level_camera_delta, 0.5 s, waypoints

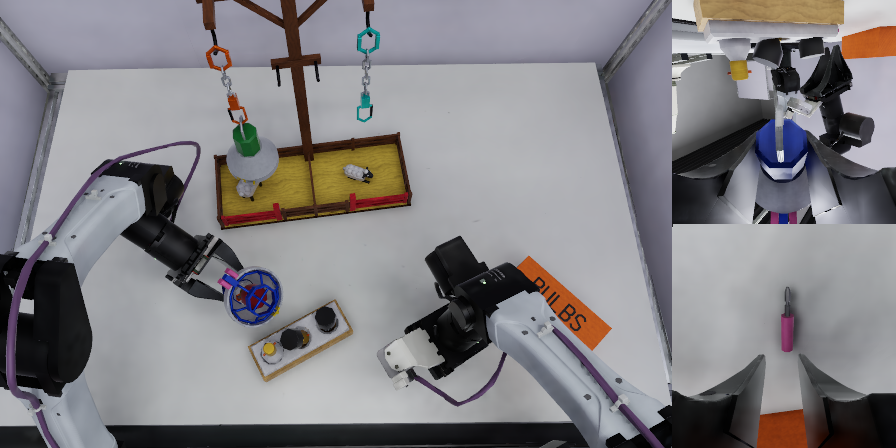R 159 844 135, -25 95 -16, -51 1 86, 30. L -159 772 201, 71 58 -40, 52 -5 85, 36. Camera 899, -2 93 37, 100 2 0

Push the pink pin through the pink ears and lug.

R499530505500500500499 L500500500500500500464
